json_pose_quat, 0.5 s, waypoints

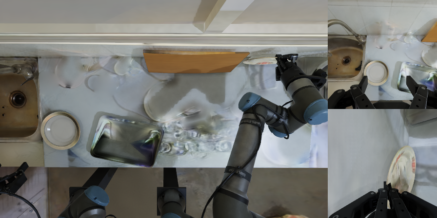R 750 -674 191, 68 0 -73, -73 0 -68, 3. L 375 292 404, 45 -4 -89, 0 -100 4, 88. Camera 612 -198 1007, -10 0 -100, 0 -100 0
{"right": {"position": [0.750, -0.674, 0.191], "rotation": [0.259, -0.659, 0.657, -0.261], "gripper": 0.003}, "left": {"position": [0.375, 0.292, 0.404], "rotation": [0.021, 0.972, 0.003, 0.233], "gripper": 0.088}}

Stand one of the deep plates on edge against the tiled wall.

{"right": {"rotation": [0.258, -0.659, 0.657, -0.259], "gripper": 0.022}, "left": {"position": [0.377, 0.291, 0.398], "rotation": [0.011, 0.975, -0.018, 0.222]}}
